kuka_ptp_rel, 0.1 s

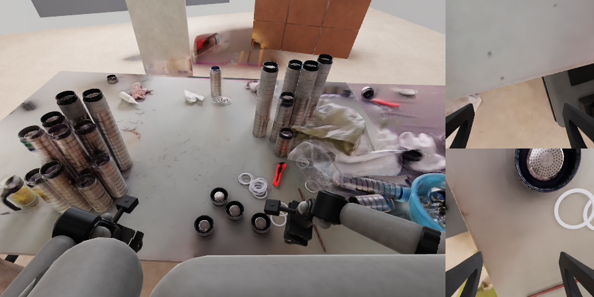R joints -6 51 -49 -117 -15 55 -40, 359 -149 89, 4 16 -99, 94 -33 -1, 71. L joints 42 56 26 -138 29 70 -20, 311 340 131, 23 -7 -97, -31 -95 -1, 84. Torso joints 720. Base. Camera 64 62 771, 69 0 -72, 0 -100 0

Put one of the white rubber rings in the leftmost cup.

R: GRIP(72.1)
L: GRIP(83.8)
SET_base({forward 5.0, left 0.6, turn_left -0.07})
